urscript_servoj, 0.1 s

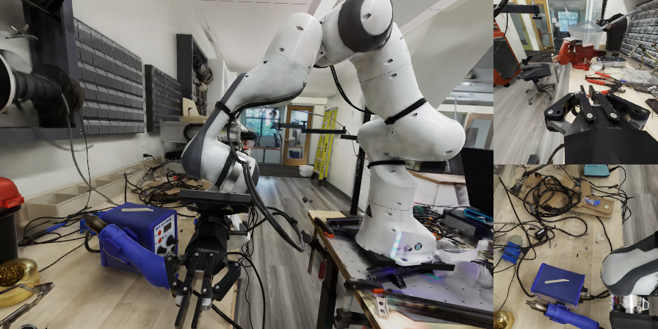R joints 17 32 -3 -125 97 111 23, 490 341 96, 1 95 -30, 100 -1 1, 18. Camera 417 566 361, 2 -98 -19, -100 -3 5
servoj([0.2905, 0.5543, -0.0523, -2.1759, 1.6921, 1.9366, 0.4060])
rq_move(204)

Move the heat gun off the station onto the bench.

servoj([0.3788, 0.3966, -0.0877, -2.2001, 1.4511, 2.1515, 0.6389])
rq_move(91)
